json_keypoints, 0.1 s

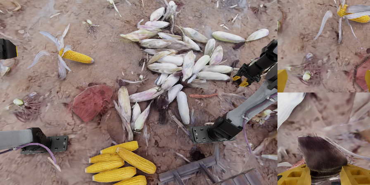R 261 -600 312, -11 19 -98, -73 -68 -5, 30. L 280 449 576, 48 1 -88, 2 -100 0, 93. Camera -81 -1 991, 41 -6 -91, -7 -100 4
{"right": {"points": [274.3, -623.0, 429.2, 279.4, -582.7, 313.5, 242.8, -617.2, 310.9]}, "left": {"points": [222.7, 447.5, 681.6, 281.1, 392.2, 576.1, 279.0, 505.2, 576.2]}}

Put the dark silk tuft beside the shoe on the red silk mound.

{"right": {"points": [269.4, -586.3, 446.0, 286.4, -554.1, 329.3, 256.7, -590.8, 324.5]}, "left": {"points": [222.7, 447.5, 681.6, 281.1, 392.2, 576.2, 279.0, 505.2, 576.3]}}
